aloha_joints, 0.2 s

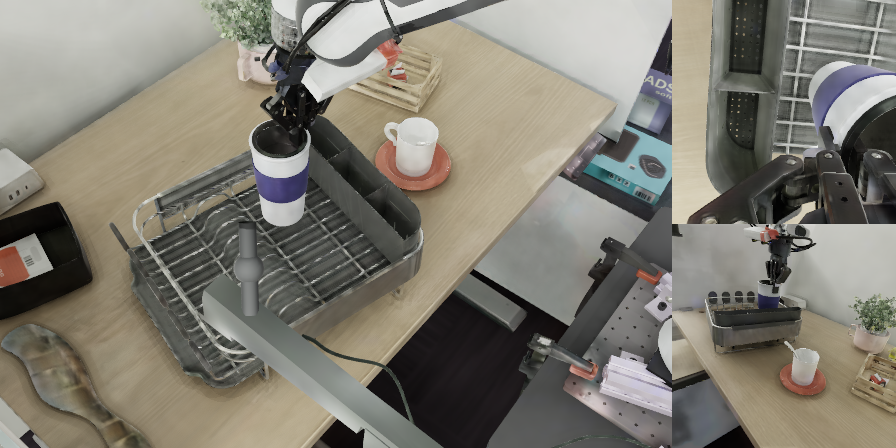R joints 12 23 3 -99 5 123 19, 634 186 212, -1 8 -100, 15 99 8, 11. Camera 102 780 988, 38 -50 -78, -78 -63 2
[0.216, 0.398, 0.046, -1.733, 0.085, 2.153, 0.338, 0.13]

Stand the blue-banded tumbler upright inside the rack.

[0.231, 0.399, 0.036, -1.753, 0.060, 2.189, 0.373, 0.00]
